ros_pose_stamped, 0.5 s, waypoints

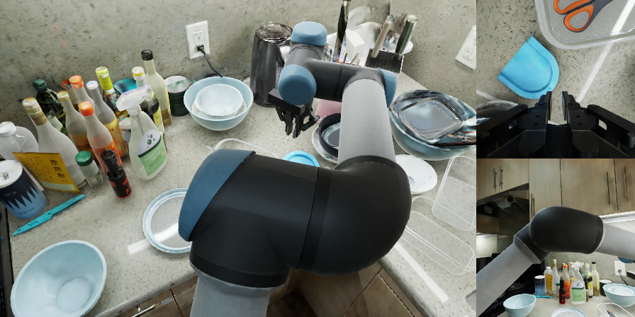R 704 -405 108, 0 1 -100, 87 50 0, 15. Camera 143 2 766, 60 -26 -76, -39 -92 0
pose: {position: {x: 0.7037, y: -0.4048, z: 0.1081}, orientation: {x: -0.501, y: -0.865, z: -0.001, w: 0.003}}
gripper: {position: 0.0146}

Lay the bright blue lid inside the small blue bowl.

pose: {position: {x: 0.6898, y: -0.3844, z: 0.0352}, orientation: {x: -0.443, y: -0.896, z: -0.002, w: 0.000}}
gripper: {position: 0.0296}
